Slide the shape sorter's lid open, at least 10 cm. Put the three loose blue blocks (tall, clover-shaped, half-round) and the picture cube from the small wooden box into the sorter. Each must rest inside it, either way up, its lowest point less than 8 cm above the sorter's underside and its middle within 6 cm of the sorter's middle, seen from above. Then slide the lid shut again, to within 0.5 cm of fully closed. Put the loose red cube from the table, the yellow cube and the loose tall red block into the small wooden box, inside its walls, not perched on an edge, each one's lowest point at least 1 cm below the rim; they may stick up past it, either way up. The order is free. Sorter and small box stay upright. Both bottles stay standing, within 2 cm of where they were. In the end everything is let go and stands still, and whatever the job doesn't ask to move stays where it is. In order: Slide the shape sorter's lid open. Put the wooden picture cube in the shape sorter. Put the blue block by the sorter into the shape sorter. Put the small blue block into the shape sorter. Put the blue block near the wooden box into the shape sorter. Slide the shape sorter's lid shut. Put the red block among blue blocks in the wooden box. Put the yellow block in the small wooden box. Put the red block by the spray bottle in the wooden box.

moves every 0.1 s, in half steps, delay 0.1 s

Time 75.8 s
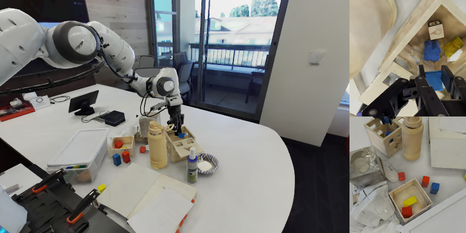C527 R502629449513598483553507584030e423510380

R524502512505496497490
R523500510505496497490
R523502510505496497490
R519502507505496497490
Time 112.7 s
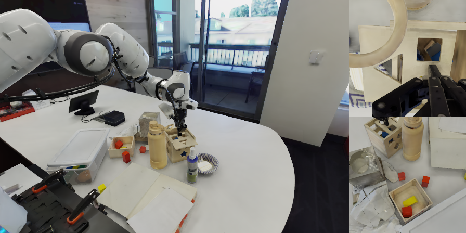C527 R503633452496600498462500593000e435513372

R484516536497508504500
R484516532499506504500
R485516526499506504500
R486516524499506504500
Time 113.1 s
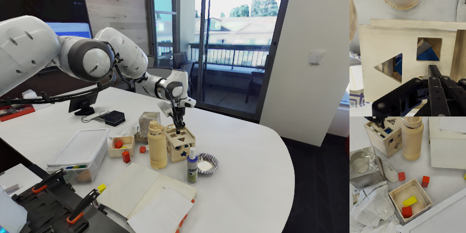C527 R501633457496600498462500592000e434516374

R486516522497508504500
R486516524498508502500
R486516524498508502500
R486516522498506502500
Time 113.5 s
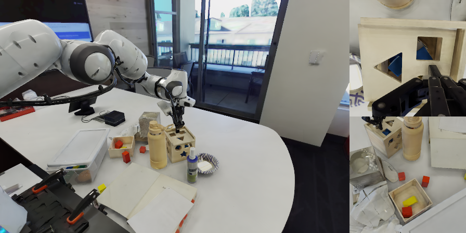C527 R500633460496600499462500593000e434519375

R487516514497506504500
R491516506497506504500
R491516505497508504500
R489516504497508504500
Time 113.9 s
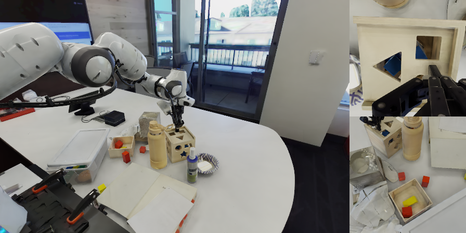C527 R500633461496600499462500593000e433521375

R489516504498506502500
R489516502498506502500
R487516502498506502500
R487516502498506502500
R487516502498506502500
R487516502498506502500
R487516502498506502500
R487516502498506502500
R487516502498506502500
R490494498498506498540
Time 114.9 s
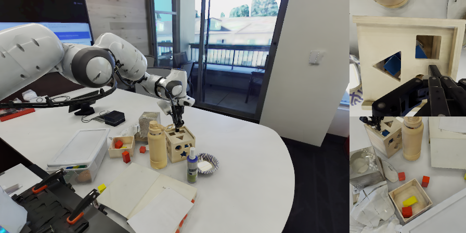C527 R500633462496600499462500593000e433521375

R491470494499506494540
R489450496499506494536
R487432492499506496527
R487416492496506497518
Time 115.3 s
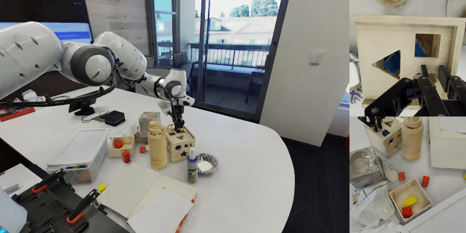C527 R500632462497600500462499593027e433519375

R487408496496506497508
R455426492496512499500
R421448486496518501500
R395466484496522501500
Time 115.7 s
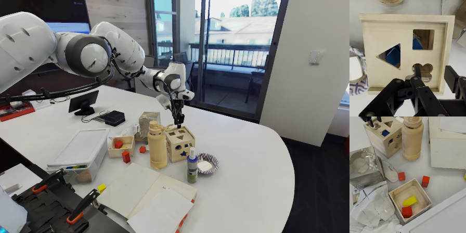C527 R499624463499600501464499593041e432513375

R383472483498528500500
R380472479498532500500
R381468473498534500500
R384466469498536502500
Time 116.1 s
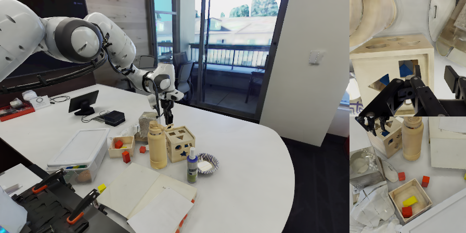C527 R487625464499600501472499596041e427505376

R384464467500538502500
R386464468500540502500
R386468468500542500500
R386470466500542500500
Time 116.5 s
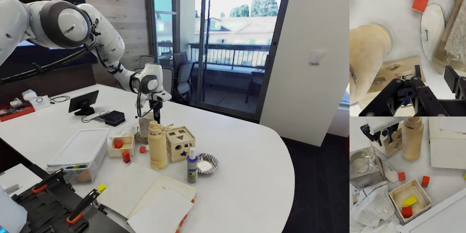C527 R472625463499600501487499599041e420496376

R398472468502538500500
R404490467502536500500
R410506468502536500500
R428506471500530500500
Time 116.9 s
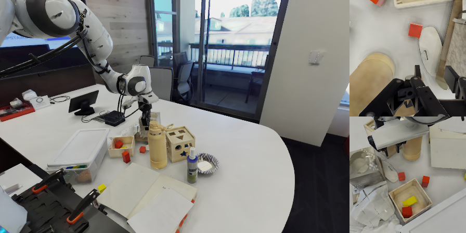C527 R456626461500600503505497600041e413490376

R443526476500528500500
R459536481500528500500
R472536487502526500500
R481540491500520500500
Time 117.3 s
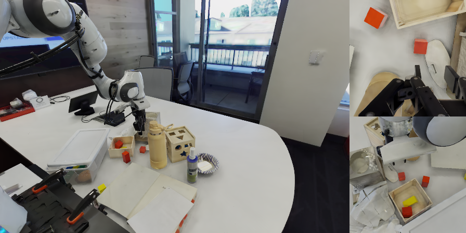C527 R449633458501600503516497599041e409490378

R489538496500514500500
R492532501500512500500
R493524505502510502500
R494518509502510502500
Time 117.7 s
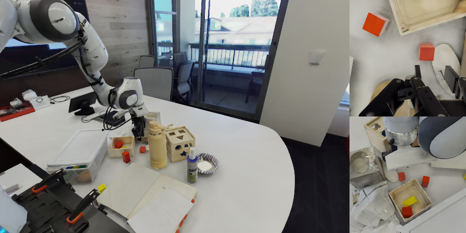C527 R447640456501600503520497598041e410494380

R494512511502510502500
R494508513502508500500
R494508513500508500500
R494508511500508500500
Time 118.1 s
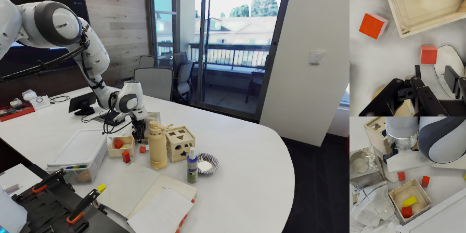C527 R447644456501600503521497598041e410496381

R494506511500508502500
R494500511500508500500
R494496511502508500500
R494490511502508500500
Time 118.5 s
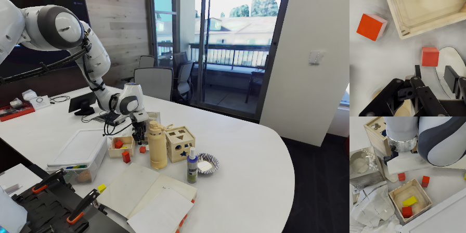C527 R447647456501600503521497598041e410498382

R494488511502508502500
R492488511500508502500
R492488511500508502500
R493488507500506502500
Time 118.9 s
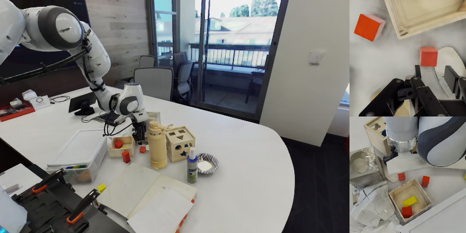C527 R448647457501600503523496597041e410499382

R493490503
R494492497
R497494495
R499494494
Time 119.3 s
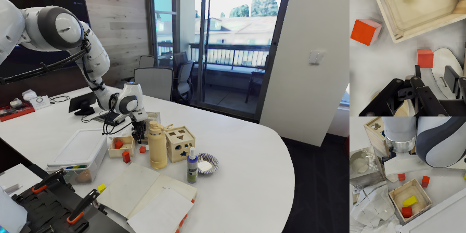C527 R447646458501600504525496597041e410499383

R499494496
R501494496
R500496498
R500498498
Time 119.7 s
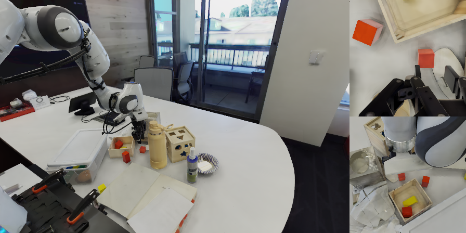C527 R447646458500600503525497597041e410498383

hold
hold
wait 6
R500518498500498500518
R500536500500498500518
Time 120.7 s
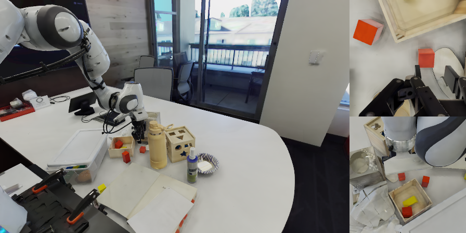C527 R447646457500600503525497597042e410498383

R500550502500498498514
R501560504502498498505
R506560511
R509548518
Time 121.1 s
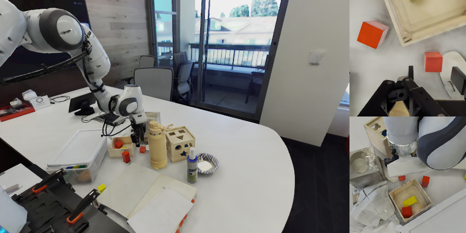C527 R446650455500600501525499597059e410500383

R510542522
R510536522
R510534522
R508534522
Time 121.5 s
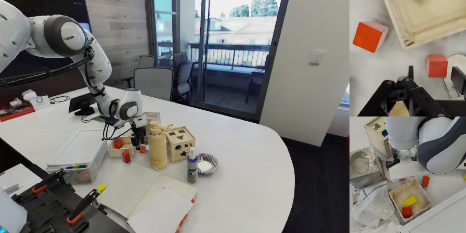C527 R446654455500600501525499597059e410504385

R509536520
R509536520
R509534520
R508528522
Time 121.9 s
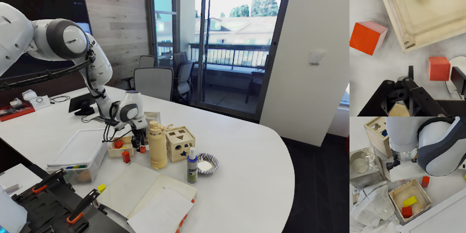C527 R446657454500600501525499597059e411506385

R508522522
R508518522
R508516522
R507514519
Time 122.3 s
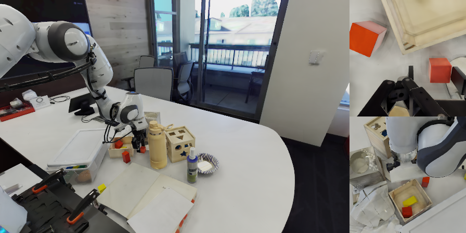C527 R446658455500600501525499597059e411507386

R507516519
R505514515
R504512511
R501506506
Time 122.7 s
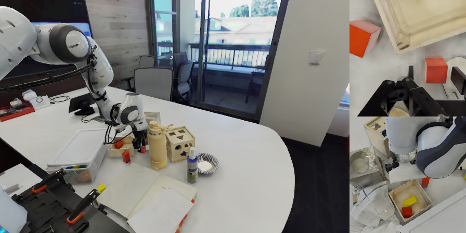C527 R447660456501600503525497597059e411509386

R499502504
hold
R498496500
R500496498
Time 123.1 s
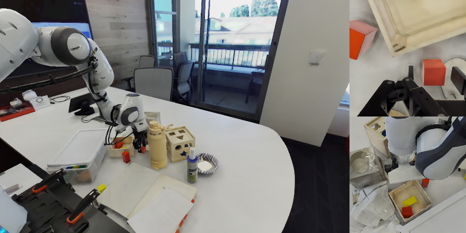C527 R447661457501600503524496597059e411510386

R500496498
R500496498
R500496498
R498496498
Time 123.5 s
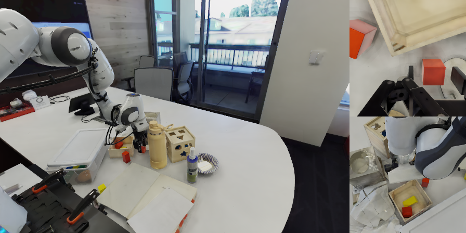C527 R447661457501600504524496597059e411510386

R498496498
R498496498
R498496498
R498496498498500502460
R498496498498500500460
R498496498498500502460
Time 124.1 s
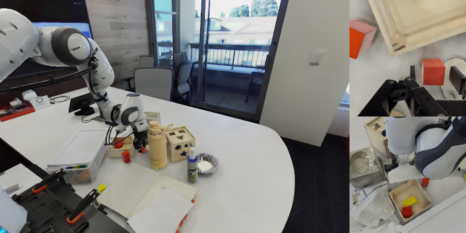C527 R447661457501600504524496597055e412510386

R499498496498500502460
R499498496498500502466
R499500496498500500471
R498500498498500500471
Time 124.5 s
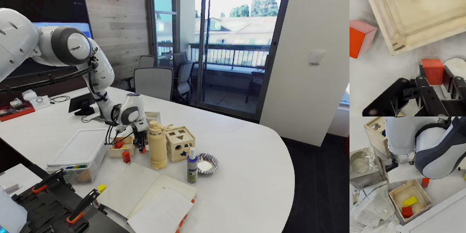C527 R447660457501600504524496597029e412510386

R498500498498500500471
hold
hold
hold
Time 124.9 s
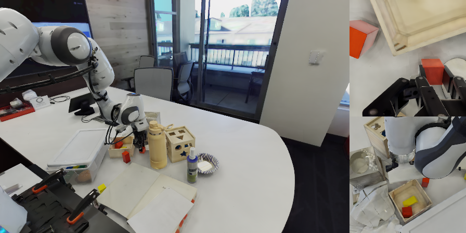C527 R446660457500600503524497597029e412509386

hold
R497458493
R494414489498500502490
R485384483494494499490
R476370477490490498490
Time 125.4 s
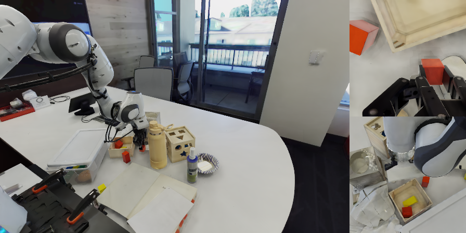C527 R447658457500600503524497597029e411508386

R455384468487480494490
R440406461483474491490
R427430467482470489490
R421444478482468487490
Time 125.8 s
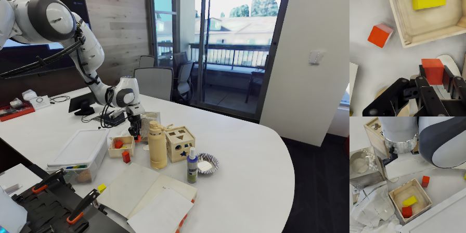C527 R440638456501600497515503599029e405493381

R425458499484470485490
R437470511486476485490
R455480514490484488490
R480504511494492491490
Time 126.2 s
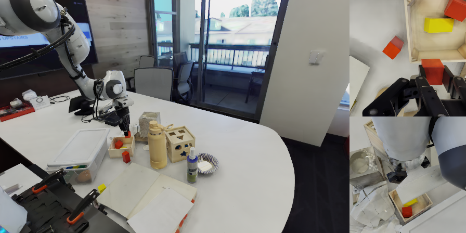C527 R427632457506599490499510599029e396487381

R501522508497498491490
R513534504499500494490
R515540505499502494490
R514540511501502494490
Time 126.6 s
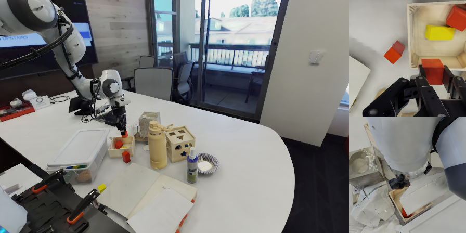C527 R424632456508599487496513599029e394488381

R512538514501500494490
R511536518503500492490
R511536518503500492490
R511536518503500492490
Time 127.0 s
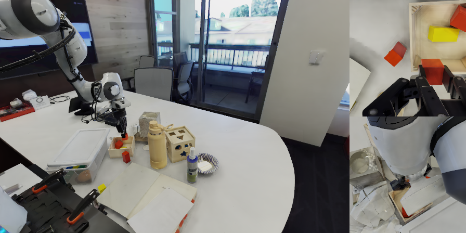C527 R424635456508599486495514599029e394490383

R511530520505502493490
R511526520505502493490
R509520520505502493490
R509518520505502495490
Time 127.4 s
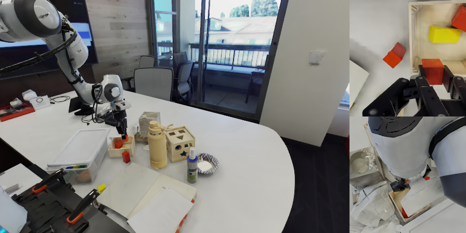C527 R424638456508599486495515599029e394491384

R509516520505502495490
R509516518505502495490
R508516514503502494490
R506512509
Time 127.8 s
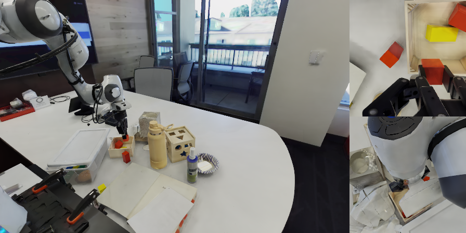C527 R425639457509599487496514599029e394492384

R503506507
R501500504
hold
R502496498
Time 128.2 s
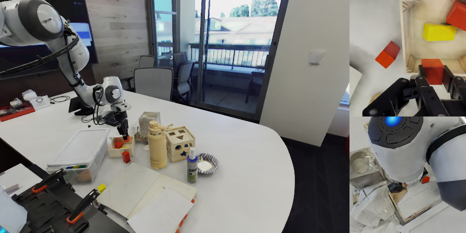C527 R425640458511599487496513599029e394494385

R501496496
R501498496
R499498496
R499498496
R499498496
R499498496
R499498496
R498524498502502502490
R498548500503502505490
R498550500503502505490
R497560504503504505490
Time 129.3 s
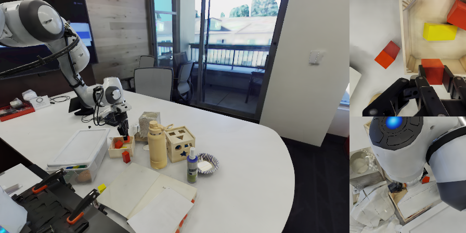C527 R425642458511599487496513599029e394495386

R497558508503504505490
R498554514503504505490
R497548516503504505490
R497542516505504505490
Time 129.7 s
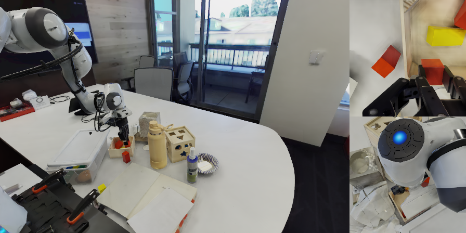C527 R426649456511599487496514599029e394500388

R497538516505504505490
R496534513505504505490
R496532513503504507490
R496530513503504507490
